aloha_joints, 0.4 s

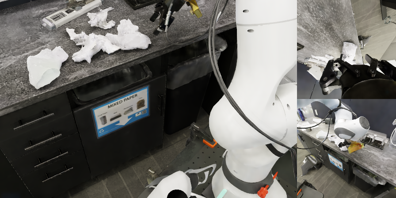R joints -29 30 -7 -103 49 123 -118, 597 -274 93, 35 46 -82, -79 62 1, 88. Camera -95 453 812, 46 -47 -75, -71 -70 0
[-0.511, 0.528, -0.116, -1.796, 0.850, 2.155, -2.066, 1.00]

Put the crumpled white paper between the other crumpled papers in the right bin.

[-0.506, 0.545, -0.119, -1.768, 0.809, 2.171, -2.032, 1.00]
